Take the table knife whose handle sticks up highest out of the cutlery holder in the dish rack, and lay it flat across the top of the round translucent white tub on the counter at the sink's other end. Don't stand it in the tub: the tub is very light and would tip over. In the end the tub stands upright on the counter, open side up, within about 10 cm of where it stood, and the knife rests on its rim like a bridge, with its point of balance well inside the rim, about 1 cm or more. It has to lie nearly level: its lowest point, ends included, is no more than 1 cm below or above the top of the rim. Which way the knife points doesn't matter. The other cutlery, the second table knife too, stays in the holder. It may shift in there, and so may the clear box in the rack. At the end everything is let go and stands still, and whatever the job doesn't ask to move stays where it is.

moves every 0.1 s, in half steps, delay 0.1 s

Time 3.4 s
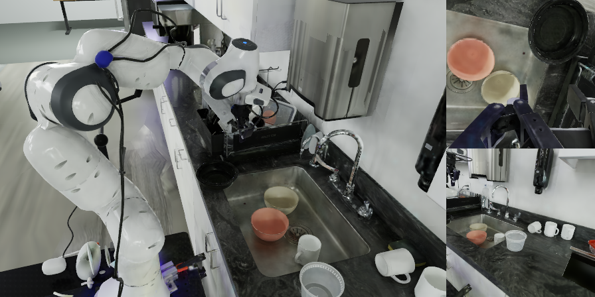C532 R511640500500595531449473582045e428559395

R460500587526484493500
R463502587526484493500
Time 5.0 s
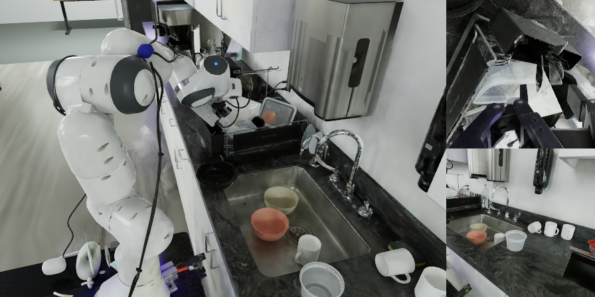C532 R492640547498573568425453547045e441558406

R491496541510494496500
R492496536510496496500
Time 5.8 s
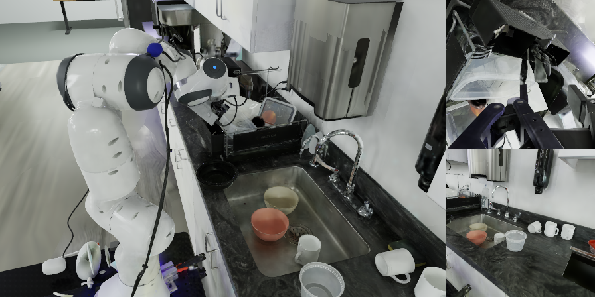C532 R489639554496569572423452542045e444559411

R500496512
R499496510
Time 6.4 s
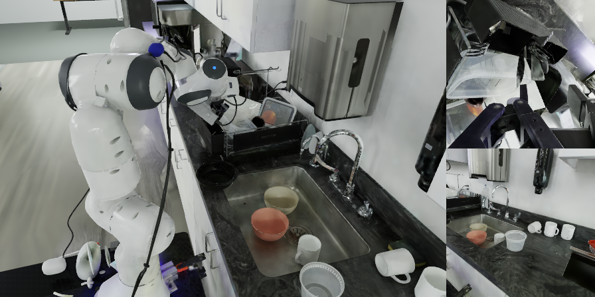C532 R489639555496568573422452541045e444559411

hold
hold
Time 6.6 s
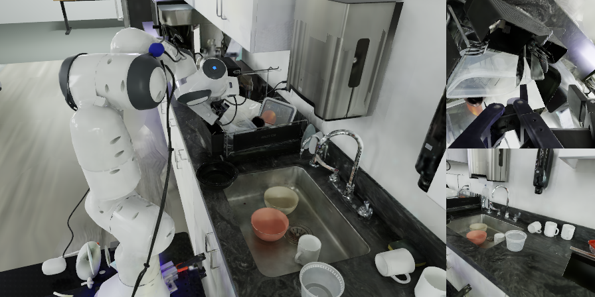C532 R489639556496568573422452540045e444559412

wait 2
R498522520
R500540538496500500500
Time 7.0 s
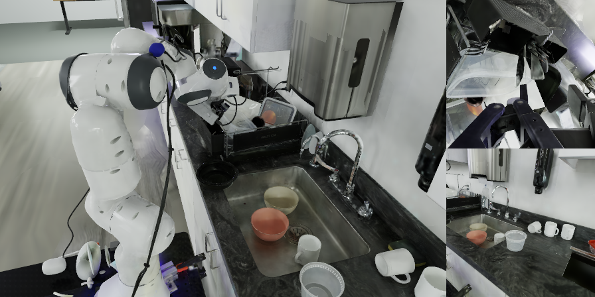C532 R489639556496568573422452540045e445559412

R499554550
R502546544
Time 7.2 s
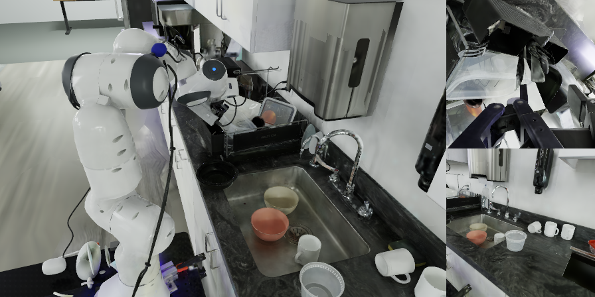C532 R488642559496568573422452541045e446560415

R505542542
R505532537
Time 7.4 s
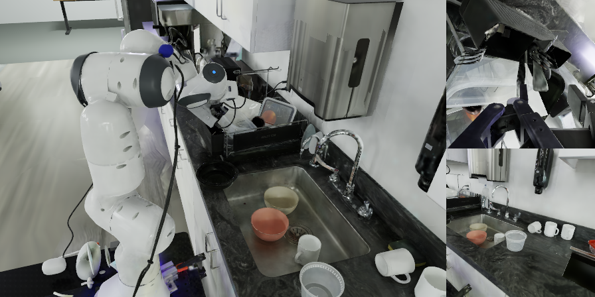C532 R488646562496569572423452542045e449561419

R504526533
R502522529497498499500
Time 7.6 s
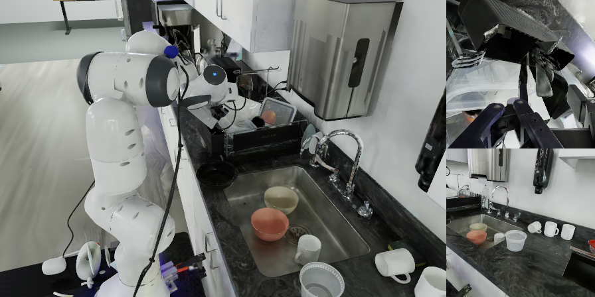C532 R489648564496569572423452542045e450562422

R501514521
R502512518
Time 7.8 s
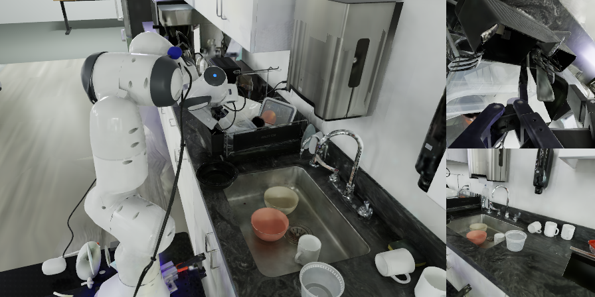C532 R489650566495569572423451542045e451562424

R502510515
R502512515
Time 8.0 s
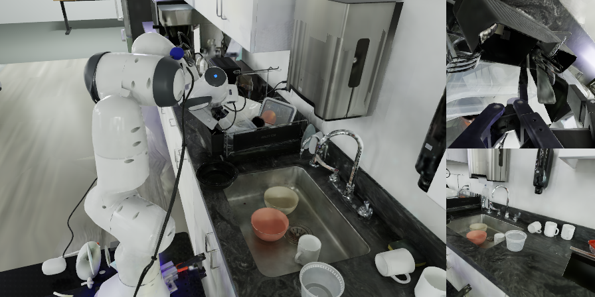C532 R489651567495569572423451542045e452563425

R501514516
R501514516
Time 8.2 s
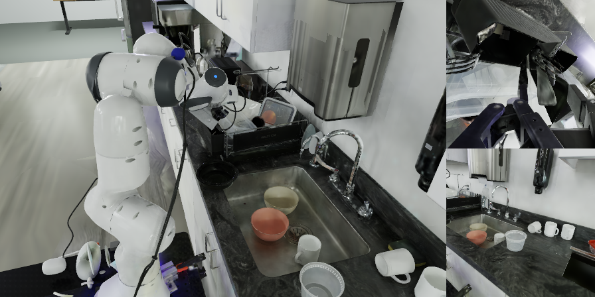C532 R489652568495569572423451542045e453563426

R501512513
R503506508
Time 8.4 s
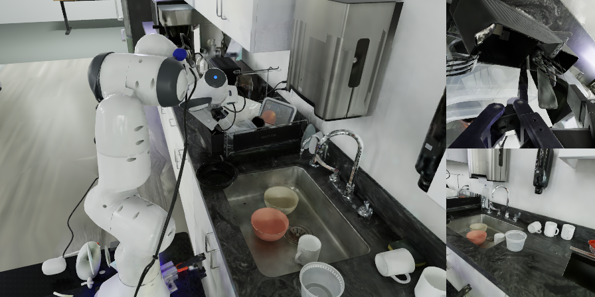C532 R488653569495569572423451542045e453564427

R503502505
hold
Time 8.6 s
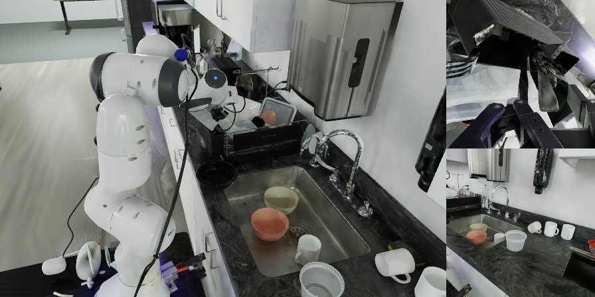C532 R488653569495569572423451542045e454564428

hold
hold
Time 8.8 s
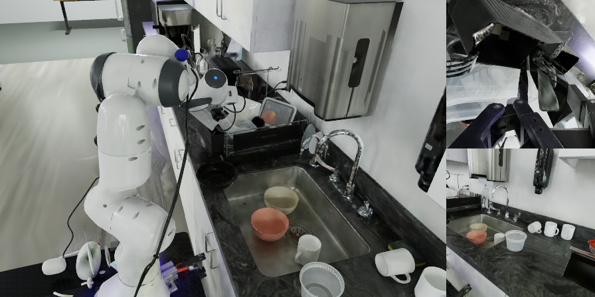C532 R489653570495569572423452541045e454564428

hold
hold
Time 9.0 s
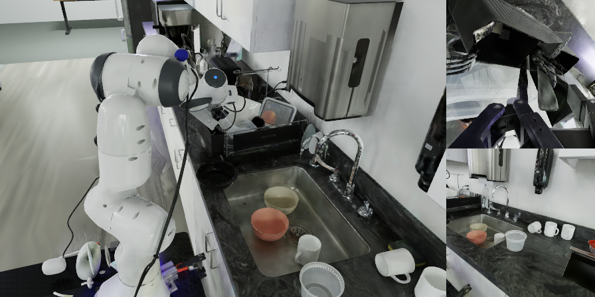C532 R488653570495570572422453541045e454564428

R502502499498502501460
R502502499498502501460
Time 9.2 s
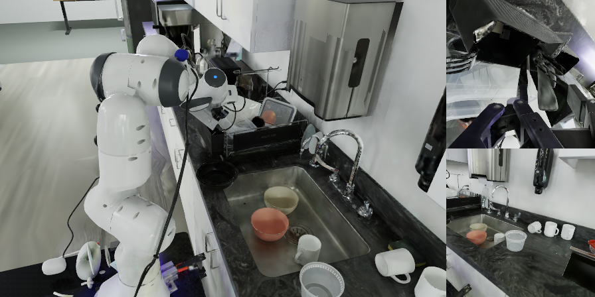C532 R488653570495570572422453541041e454564428

R502500499498502501460
R501500497500502500469
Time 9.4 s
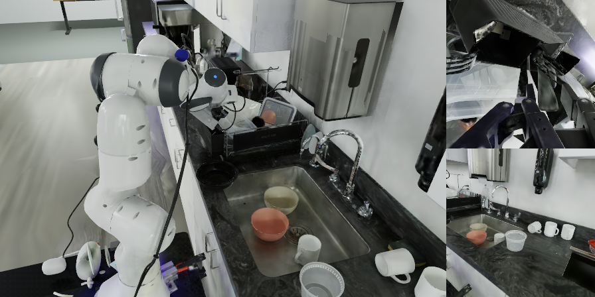C532 R488653570496570571422453541022e454564428

R502500496500502500479
R501500497500502500481
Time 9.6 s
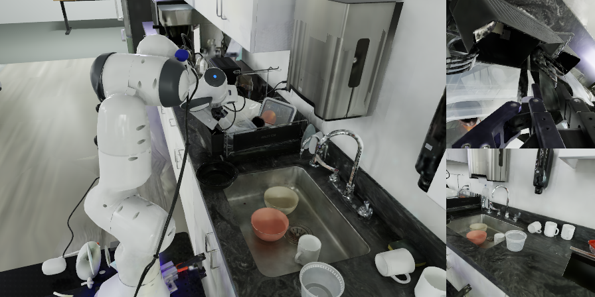C532 R489653570496570571422453542019e454564428

R501500497500500500481
R501500497500500500481
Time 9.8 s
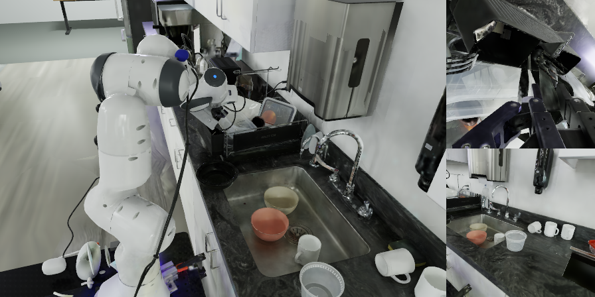C532 R489653570496570571423453542019e454564428

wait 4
R504482488
R511466479
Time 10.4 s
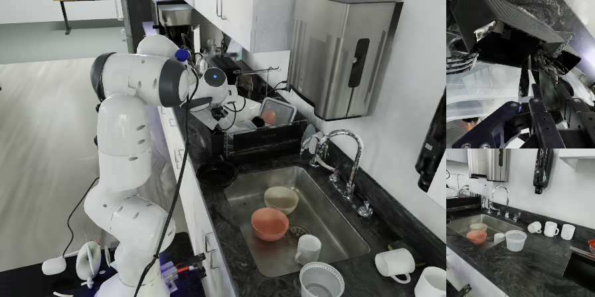C532 R489653570496570571423453542019e454564428

R519436462
R524412447
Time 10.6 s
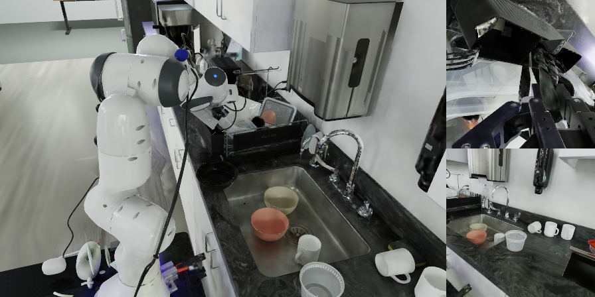C532 R491651569497570572423453542019e453564426

R527388431
R529376418
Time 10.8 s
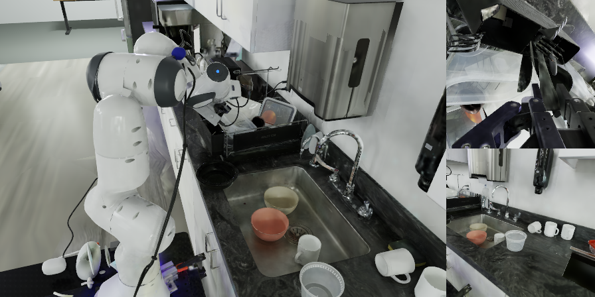C532 R494643567497569572422453542019e451562422

R527370412
R527372407
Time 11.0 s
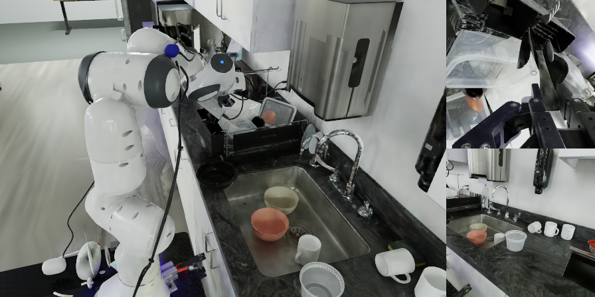C532 R497633562497569573422453542019e449560416

R525376409
R526380410
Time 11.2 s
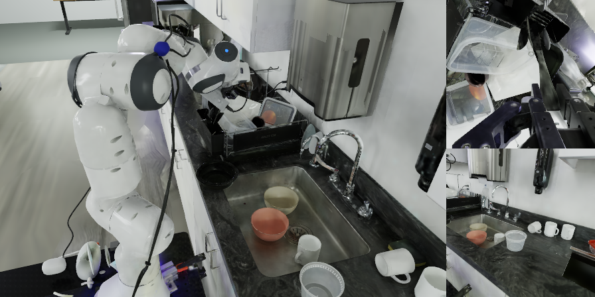C532 R500623556497569573422452542019e445559410

R513418435
R503454460
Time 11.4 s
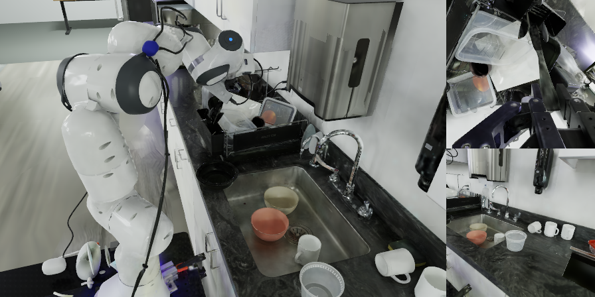C532 R503615550497569573423453542019e442558405

R494486483
R491504494
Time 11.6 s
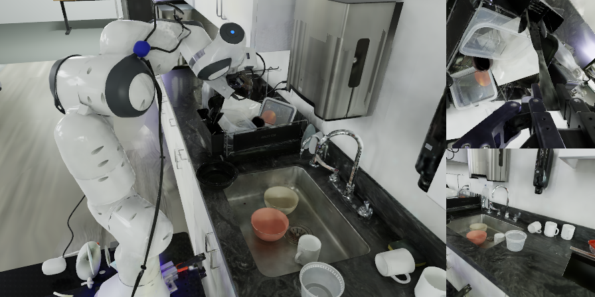C532 R503612549497569573423453542019e441558403

R494508494
R495506496
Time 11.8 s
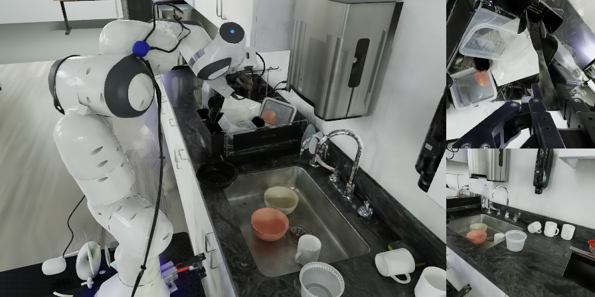C532 R502612548497569572423453542019e441558403

R496502498
hold
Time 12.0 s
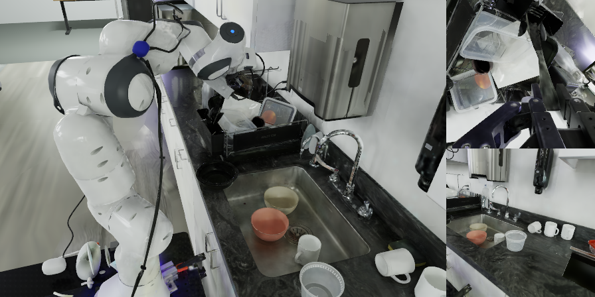C532 R502613548496570572423453542019e441558403

hold
hold
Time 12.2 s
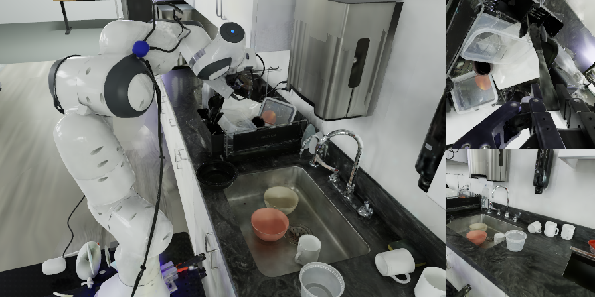C532 R502613548496570571423453542019e441558403

R500496500
R498496501
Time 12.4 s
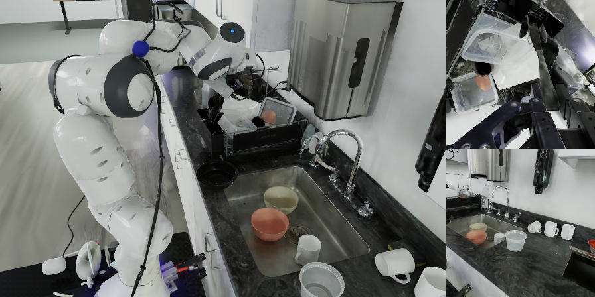C532 R502613548496570571423453542019e441558403

R500496500
R500496500
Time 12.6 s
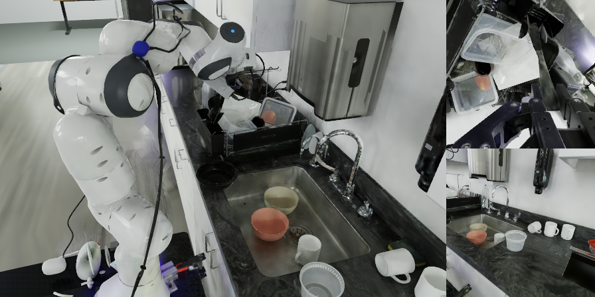C532 R502613548496570571422453542019e441558403

hold
hold
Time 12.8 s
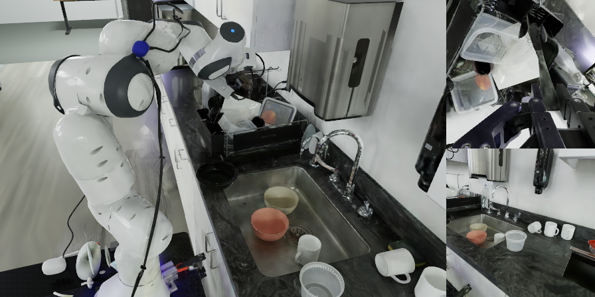C532 R502613548496570571422453542019e441558403

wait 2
R511500472490494499490
R521502444482490497490
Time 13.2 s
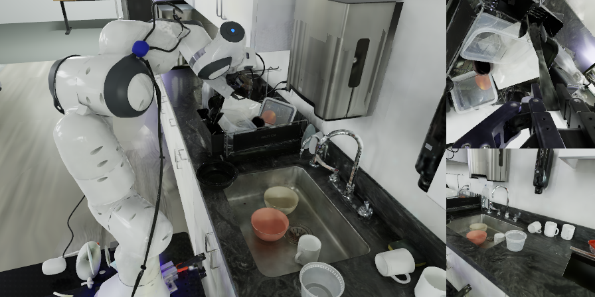C532 R502613547495571570422453542019e441558403

R534500419475486497490
R529496434482490497490
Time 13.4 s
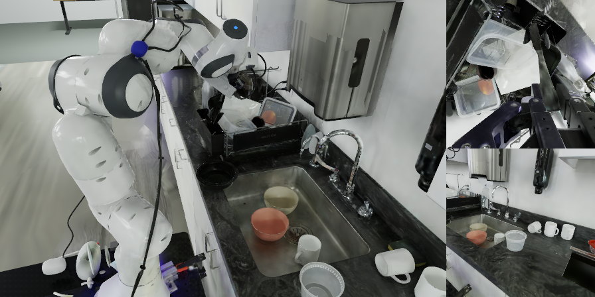C532 R504614542493576565420457542019e440558402

R530498431479490497490
R529504430476486496490
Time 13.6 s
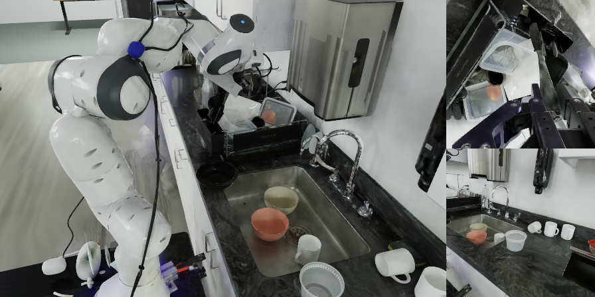C532 R507613537493579561419459543019e440558401

R531508419472484494490
R526504444481488496490
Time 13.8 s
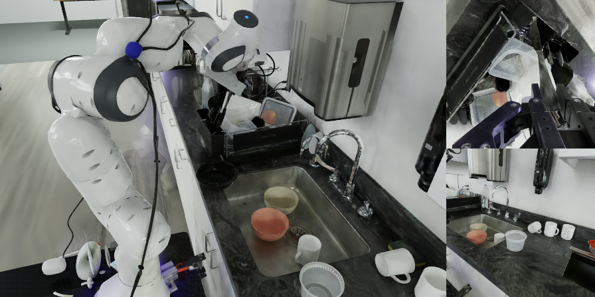C532 R508614530491584554418463543019e440558401

R528506442481486496490
R528510435478482495490
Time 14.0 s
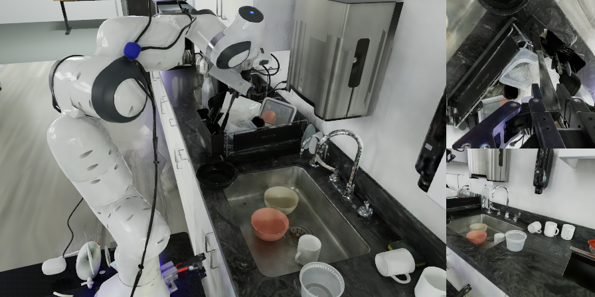C532 R510615526491586549417466544019e440558400

R533514425473478495490
R538516422472478494490
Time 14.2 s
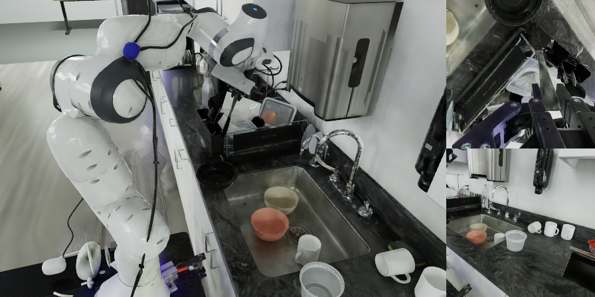C532 R512616519490590542415470543019e440558400

R541520422471476495490
R540522428471476495490
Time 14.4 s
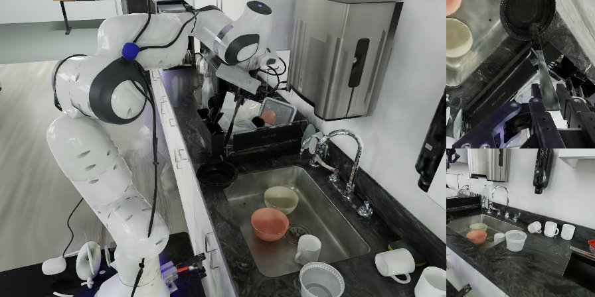C532 R515617511490593534412475542019e441558400

R542526431471476495490
R543530433472476497490
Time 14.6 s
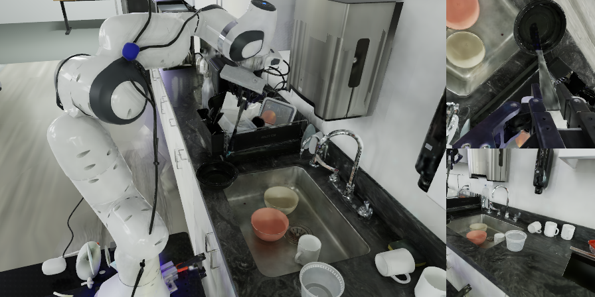C532 R517619505490596525410480540019e442558401

R542532436472476497490
R541534434470476498490
